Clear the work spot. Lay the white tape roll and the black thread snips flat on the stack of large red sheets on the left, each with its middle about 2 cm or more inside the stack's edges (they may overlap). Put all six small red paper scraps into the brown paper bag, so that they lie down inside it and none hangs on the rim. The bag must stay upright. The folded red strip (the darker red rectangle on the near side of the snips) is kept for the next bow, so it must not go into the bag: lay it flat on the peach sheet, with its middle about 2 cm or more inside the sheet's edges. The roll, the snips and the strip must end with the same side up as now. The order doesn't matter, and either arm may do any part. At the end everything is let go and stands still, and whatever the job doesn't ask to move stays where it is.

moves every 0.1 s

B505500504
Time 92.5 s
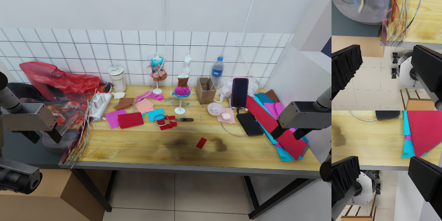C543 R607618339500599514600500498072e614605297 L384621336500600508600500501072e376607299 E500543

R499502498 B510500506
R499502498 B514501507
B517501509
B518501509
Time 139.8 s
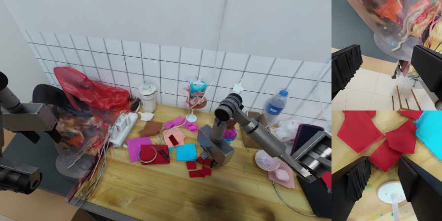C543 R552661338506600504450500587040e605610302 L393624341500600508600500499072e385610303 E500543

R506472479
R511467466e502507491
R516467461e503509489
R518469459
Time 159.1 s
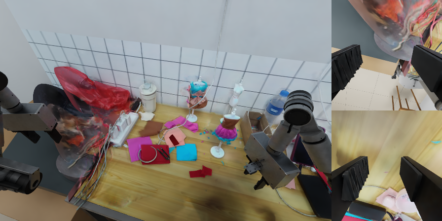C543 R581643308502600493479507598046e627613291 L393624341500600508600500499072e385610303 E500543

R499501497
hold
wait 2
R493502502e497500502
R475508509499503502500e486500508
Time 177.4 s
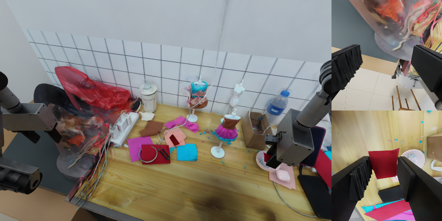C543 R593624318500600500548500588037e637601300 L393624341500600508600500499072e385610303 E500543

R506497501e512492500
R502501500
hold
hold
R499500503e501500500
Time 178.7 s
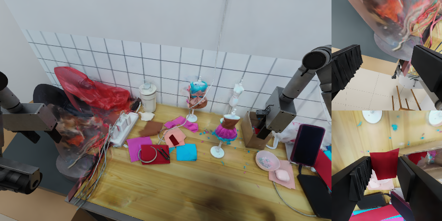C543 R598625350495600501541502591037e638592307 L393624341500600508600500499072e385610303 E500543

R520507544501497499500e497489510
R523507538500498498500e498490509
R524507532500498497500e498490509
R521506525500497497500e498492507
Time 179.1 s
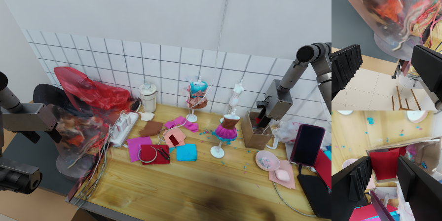C543 R607628364498600501538500593037e638589310 L393624341500600508600500499072e385610303 E500543

R516505517499498498500e498494505
R509503510e499497503
R503501504e500499501
hold
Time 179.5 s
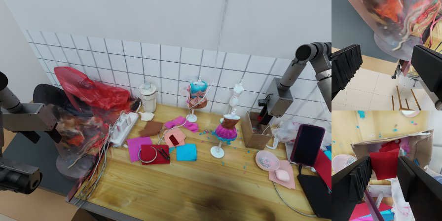C543 R612629369499600500536500593037e637587312 L393624341500600508600500499072e385610303 E500543

hold
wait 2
R501515502e500506496
R502549505e500518488
R505573502e501526481
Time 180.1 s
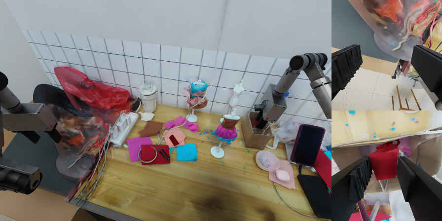C543 R613642371499600502536499593037e637591309 L393624341500600508600500499072e385610303 E500543

R506560496e501521483
R504526495e501509492
R501505498
hold
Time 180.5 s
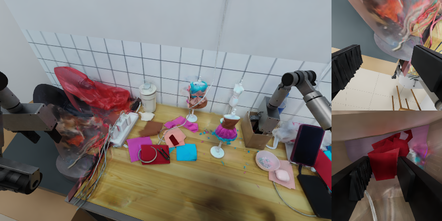C543 R614654370500600500536500593037e637596305 L393624341500600508600500499072e385610303 E500543

hold
hold
R500501500500499500514
R499501500500499499510
R499476500
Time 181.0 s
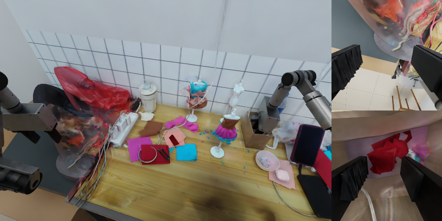C543 R614652370500600500535500594048e638595306 L393624341500600508600500499072e385610303 E500543

R500451500
R500445498
R498446493
R496456477501500500525
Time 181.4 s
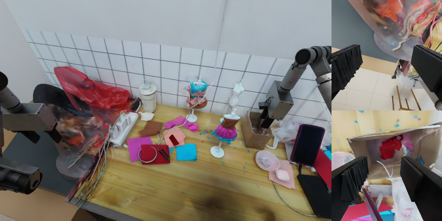C543 R613629366500600500536500593058e639588310 L393624341500600508600500499072e385610303 E500543

R495465462501500500525
R495469456
R494469456e501505495
R497484477e498504498
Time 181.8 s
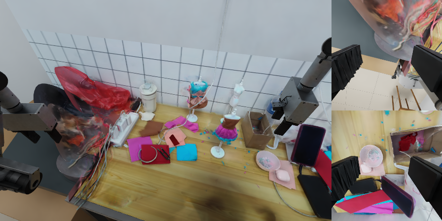C543 R611616349500600501536499593072e642589308 L393624341500600508600500499072e385610303 E500543

R499498497
hold
hold
hold
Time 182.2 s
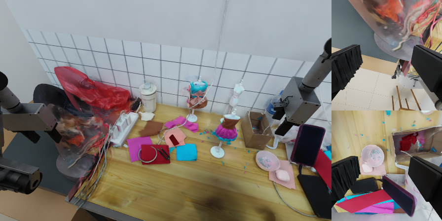C543 R611615348500600501536499593072e641589308 L393624341500600508600500499072e385610303 E500543

hold
hold
hold
hold
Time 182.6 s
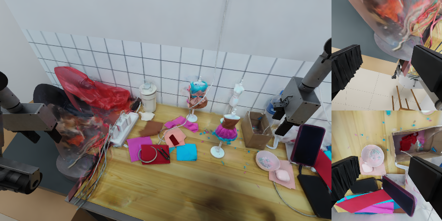C543 R611615348500600501536499593072e641589308 L393624341500600508600500499072e385610303 E500543

hold
hold
hold
hold
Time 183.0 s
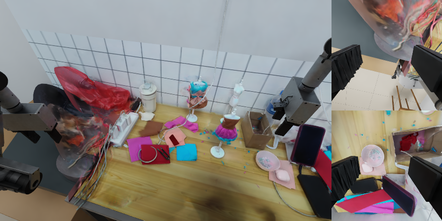C543 R611615348500600501536499593072e641589308 L393624341500600508600500499072e385610303 E500543

done
